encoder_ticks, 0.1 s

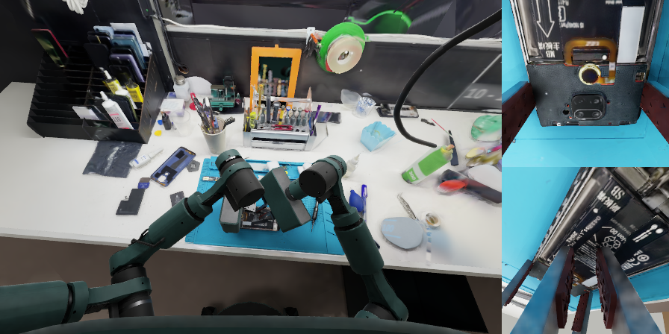R joints 130 -121 66 81 11 -104 -81, 454 -31 27, -1 48 -87, -86 -45 -24, 13. L joints -115 -121 148 -84 6 117 36, 452 43 20, 1 0 -100, -99 10 -1, 66. Base. Head 0 57. Camera 212 1 638, 55 0 -83, 1 -100 0
3524,667,2794,2974,2174,869,1124,13,744,671,3727,1094,2111,3377,2455,66,0,0,2048,2048,2700

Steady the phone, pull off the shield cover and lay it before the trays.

3528,667,2794,2968,2176,865,1127,12,740,669,3728,1086,2108,3387,2452,50,0,0,2048,2048,2699
